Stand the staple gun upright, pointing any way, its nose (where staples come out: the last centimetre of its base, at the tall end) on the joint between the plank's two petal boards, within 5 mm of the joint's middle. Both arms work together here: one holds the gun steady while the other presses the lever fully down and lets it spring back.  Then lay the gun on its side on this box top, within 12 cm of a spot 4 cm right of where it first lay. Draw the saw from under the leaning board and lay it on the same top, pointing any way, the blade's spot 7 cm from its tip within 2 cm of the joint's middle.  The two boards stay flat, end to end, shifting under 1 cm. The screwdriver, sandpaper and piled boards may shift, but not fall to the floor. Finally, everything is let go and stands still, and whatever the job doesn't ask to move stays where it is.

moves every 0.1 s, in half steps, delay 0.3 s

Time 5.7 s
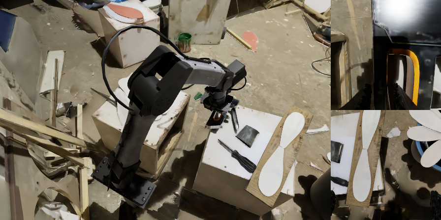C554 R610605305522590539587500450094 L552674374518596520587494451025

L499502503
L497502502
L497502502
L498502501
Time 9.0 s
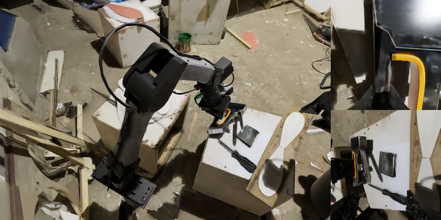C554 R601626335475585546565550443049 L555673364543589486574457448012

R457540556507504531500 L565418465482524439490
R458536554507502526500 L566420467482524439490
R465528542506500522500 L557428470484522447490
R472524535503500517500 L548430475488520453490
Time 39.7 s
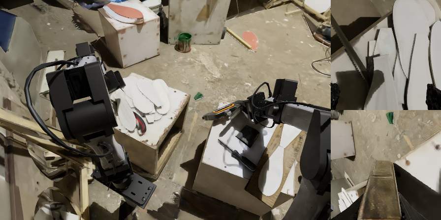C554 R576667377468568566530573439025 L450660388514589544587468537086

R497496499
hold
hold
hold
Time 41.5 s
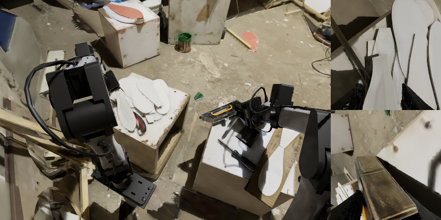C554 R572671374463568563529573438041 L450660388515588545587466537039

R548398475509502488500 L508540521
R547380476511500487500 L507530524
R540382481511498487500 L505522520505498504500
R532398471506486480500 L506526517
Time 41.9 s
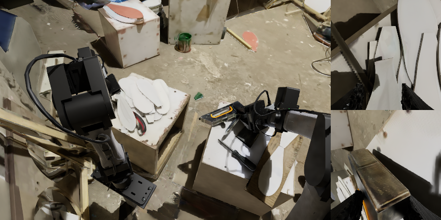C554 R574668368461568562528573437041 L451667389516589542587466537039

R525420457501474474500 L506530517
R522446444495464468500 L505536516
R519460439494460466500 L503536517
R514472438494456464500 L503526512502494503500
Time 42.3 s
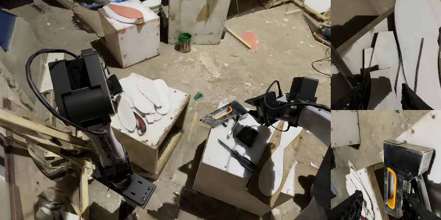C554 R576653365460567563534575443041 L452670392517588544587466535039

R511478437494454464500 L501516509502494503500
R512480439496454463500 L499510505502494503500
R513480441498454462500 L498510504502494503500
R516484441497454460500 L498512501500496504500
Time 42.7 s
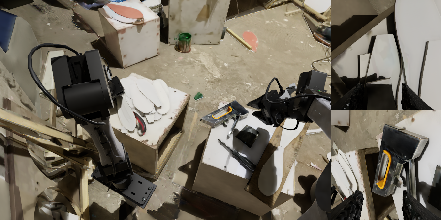C554 R575649359456573553554568450041 L453673394518588543587466535039

R518486440496452458500 L500512500
R519484442495452456500 L499510498
R519488439495452456500 L497506499
R515492437493452458500 L496504500
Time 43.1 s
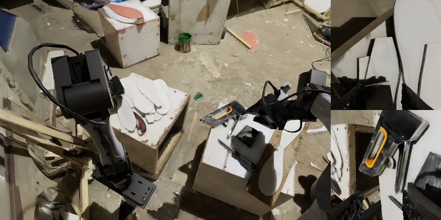C554 R573649352453578541571561466041 L453674394517588544587465535039

R512492434492450456500
R513488436494450455500
R516484439496450455500
R518482437496450455500
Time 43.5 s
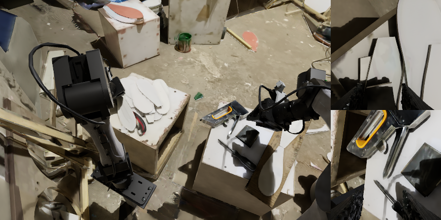C554 R572649345456584531585550484041 L452675394515588545587467537039

R520484436494450455500
R519486435492450456500
R520488432492450456500
R521488431490450457500
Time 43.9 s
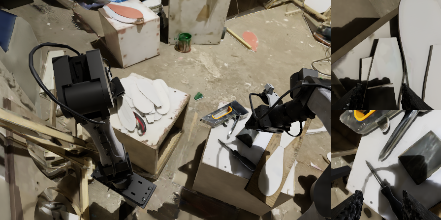C554 R571649339462590521593537506041 L452675394515588545587467537039

R522490428489452455500
R522496424486452454500
R521502419485452455500
R523504423485452455500
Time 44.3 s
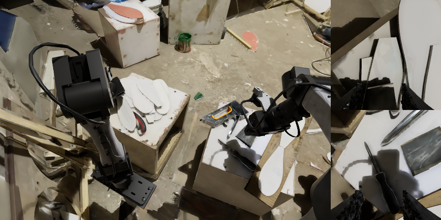C554 R569648334472595514593523529041 L452675394515588545587467537039

R527506425485452455500
R531502439487466463500
R533508450489478470500
R536510459492486475500
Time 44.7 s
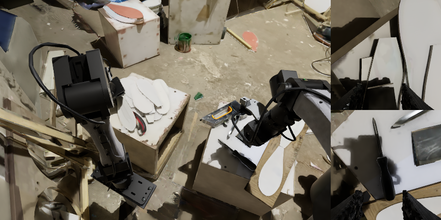C554 R567650327483598507585511551041 L452675394515588545587467537039

R533514466493490476500
R532510476496492479500
R530508484499492479500
R530506484499494479500
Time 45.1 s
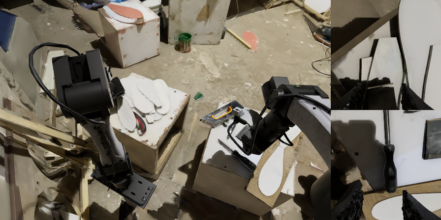C554 R567652322490599502579507560041 L452675394515588545587467537039

R530506484498494480500
R530502484498494480500
R531498486499496482500
R529494487499496482500
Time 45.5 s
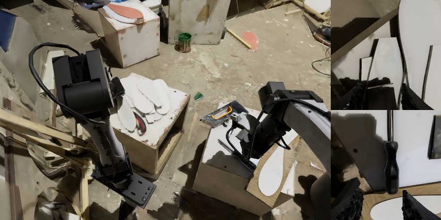C554 R567656320492600501578506563041 L452675394515588545587467537039

R529492487499498482500
R531490486499498482500
R530490484497498483500
R528492485496498486500
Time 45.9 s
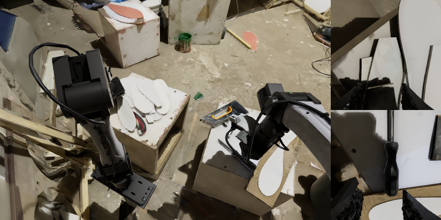C554 R567657320492600501577505564041 L452675394515588545587467537039

R521496485495500489500
R515498486495500491500
R509498488495502496500
R504500491
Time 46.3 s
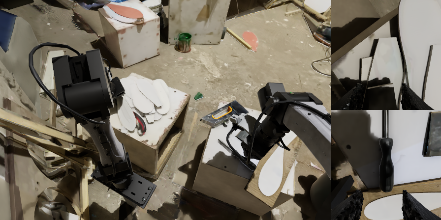C554 R569656320497600502576501565041 L452675394515588545587467537039

R501500495
hold
hold
hold
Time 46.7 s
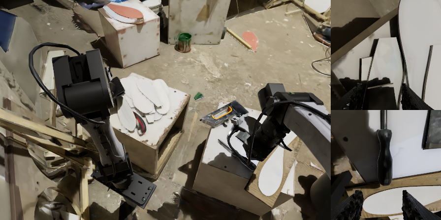C554 R570656319500600500576499565041 L452675394515588545587467537039

hold
R501524502501498502500
R505548504
R504544507
R505544520507496500500
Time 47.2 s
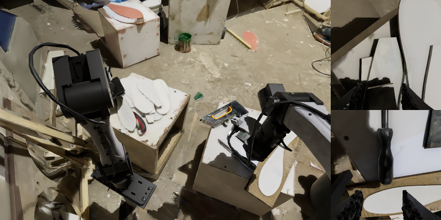C554 R570656318500600500576500565041 L452675394515588544587467537039

R506544529509496499500
R506544525507496500500
R505544523
R505542523
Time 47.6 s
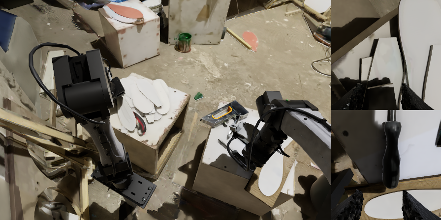C554 R570661316500600498575501566041 L452675394515588544587467537039

R504542521
R505534520
R504532519
R504532519
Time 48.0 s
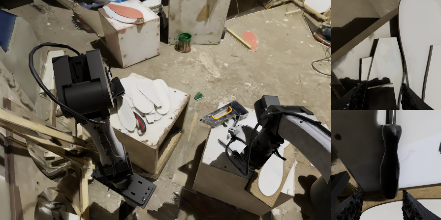C554 R570666317500600499574500567041 L452675394515588544587467537039

R502536515
R502536515
R502532515
R502526515
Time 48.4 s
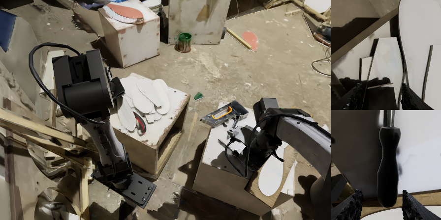C554 R571668317501600500574500567041 L452675394515588544587467537039

R502520515
R504518514
R503518512
R503518512
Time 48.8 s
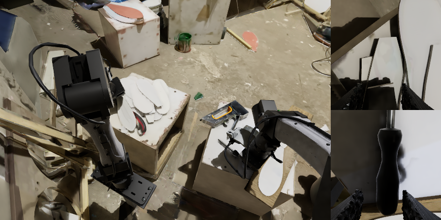C554 R571671317501600500574499567041 L452675394515588544587467537039

R502514511
R500508507
R500502504
hold
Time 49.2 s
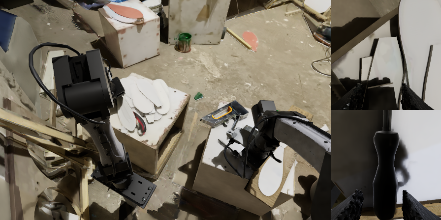C554 R571672318501600500574500567041 L452675394515588544587467537039

hold
hold
hold
R499500498498500501470
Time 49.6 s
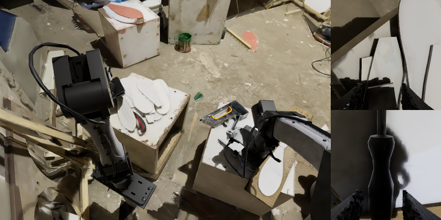C554 R571673319501600501574499567041 L452675394515588544587467537039

R499500498498500501470
R499500498498500501484
R499500498498500501487
R499500498498500501487
R499500498498500501487
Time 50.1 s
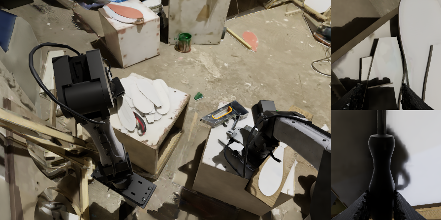C554 R571673319501600501574499567024 L452675394515588544587467537039

R499482498
R499462498
R496446505
R491432512500498500490
R479442531503494501490
R467458539503490501490
R458476547500486500490
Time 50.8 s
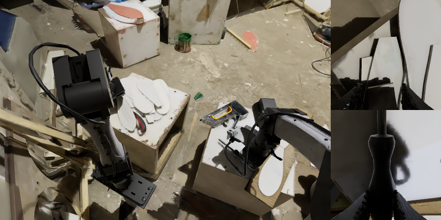C554 R571670319500600499574500567024 L452675394515588544587467537039

R451488551500484500490
R452494552500484500490
R457494549502486499490
R468492536503490501490
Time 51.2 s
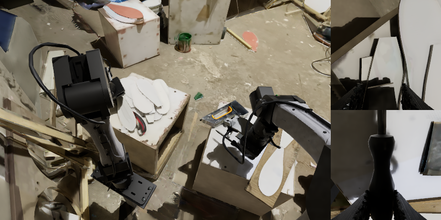C554 R568665326500600500571500570024 L452675394515588544587467537039

R475500524503492501490
R480506517503494501490
R483504518504494500490
R483506518505494501490
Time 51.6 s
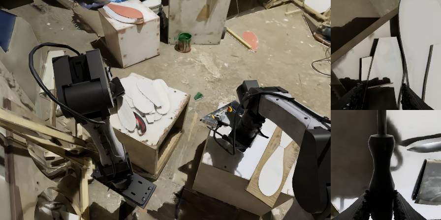C554 R564667332500600499567500575024 L452675394515588544587467537039

R485506521507496500490
R485508518507496500490
R486512516507496500490
R485514514507496500490
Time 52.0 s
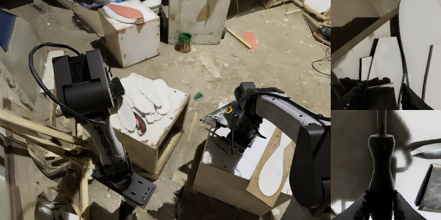C554 R563670332501600497566502575024 L452675394515588544587467537039

R486516511507496500490
R485516507
R487510506
R486504508
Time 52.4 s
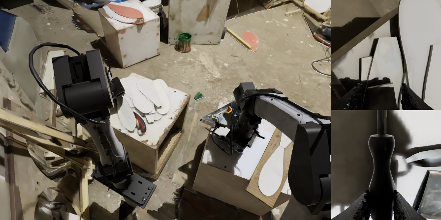C554 R563671334501600499566501575024 L452675394515588544587467537039

R486504508
R487502506
R487502506
R488502503
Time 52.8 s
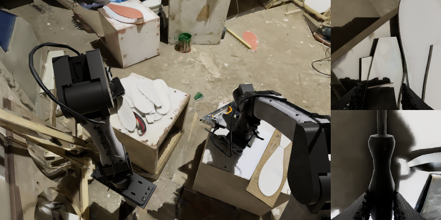C554 R563673334501600499566500575024 L452675394515588544587467537039

R489502502
R489502502
R494502501501498502516
R498500501501498502516
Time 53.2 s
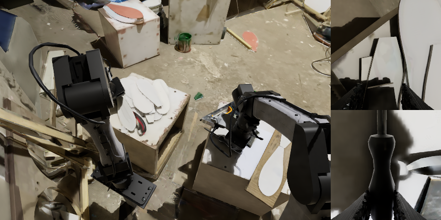C554 R562673334501600500565500576024 L452675394515588544587467537039

R498466501501498502512
R497432499
R493398500
R490370503504502502500
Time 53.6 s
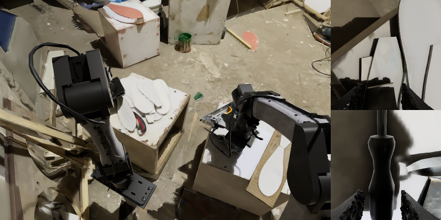C554 R562673334501600500565499576039 L452675394515588544587467537039

R466378497509506506500
R441394487511510510500
R430418481510514513500
R419442486513518518500
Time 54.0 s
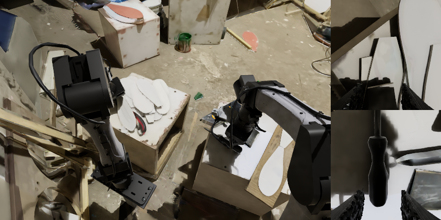C554 R562664337501600501565499576039 L452675394515588544587467537039

R415456495517524520500
R407464500521526523500
R430470505519522519500
R429474510520524521500
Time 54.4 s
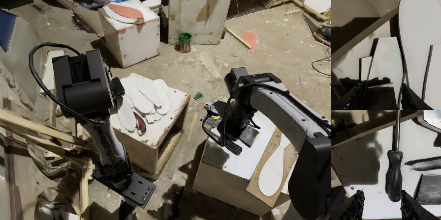C554 R551656335497600504567499574039 L452675394515588544587467537039

R423474516522526521500
R409474516526526524500
R424470513522520521500
R424466518525522522500
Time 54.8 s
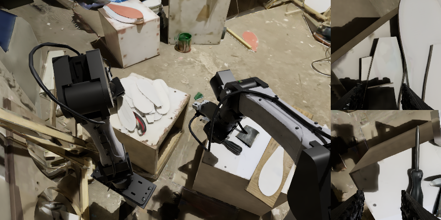C554 R540656334492599509573500569039 L452675394515588544587467537039

R422466522526526524500
R409468523528528527500
R426466521525522522500
R428462525527524521500
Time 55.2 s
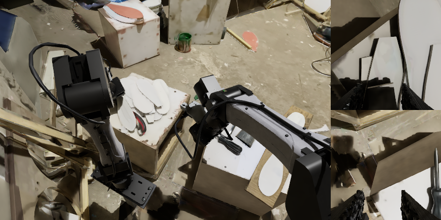C554 R529657334487598516577500563039 L452675394515588544587467537039

R426462528528526523500
R411464526531528524500
R431464525527522521500
R433466532527526521500
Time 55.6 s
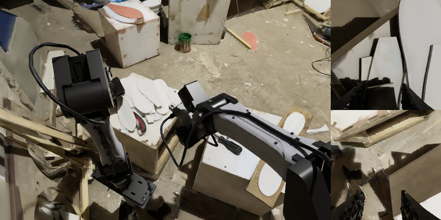C554 R517658334481595523582503558039 L452675394515588544587467537039

R431470537527528521500
R417474536530530522500
R409490539527528521500
R418500545525526518500
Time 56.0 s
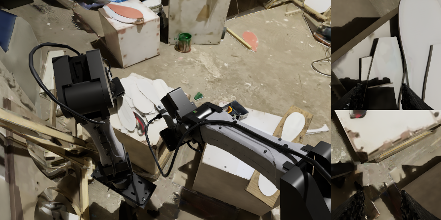C554 R505657334475592531585505552039 L452675394515588544587467537039

R434500554522526517500
R449484554522524517500
R456472559522518517500
R462466561523514514500
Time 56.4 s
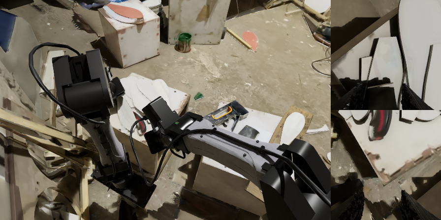C554 R492661334473588539588507546039 L452675394515588544587467537039

R466468560520512514500
R469474554518510510500
R473474549518508510500
R476472550518508510500
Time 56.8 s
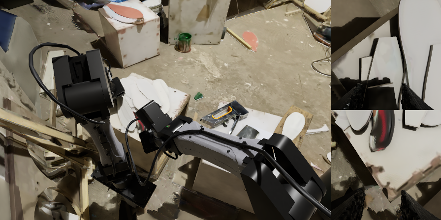C554 R488664338473586542591508542039 L452675394515588544587467537039

R476470550516508511500
R476472550515508510500
R478470548515508510500
R481466542515508510500
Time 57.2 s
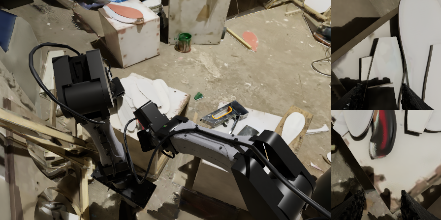C554 R487667340473586543591508541039 L452675394515588544587467537039

R483464538515508510500
R485462537515508510500
R485462537515508510500
R486462539515508510500
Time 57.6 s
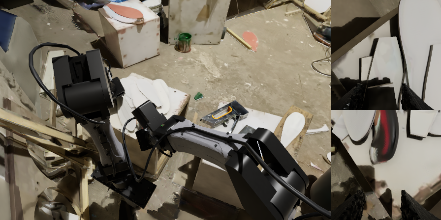C554 R485668341473586543591508541039 L452675394515588544587467537039

R487466533514506508500
R494478520510504505500
R498492508
hold
